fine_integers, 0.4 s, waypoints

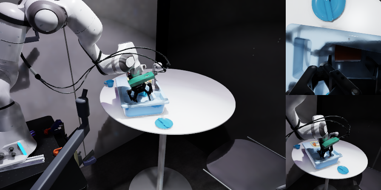R 636 -83 78, 19 -21 -96, -93 28 -25, 70. Camera 39 -903 673, 51 71 -48, 81 -58 0
63558,-8319,7822,-18177,24877,-4490,6999

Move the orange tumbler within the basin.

63800,-8523,6172,-18122,24812,-4449,6972
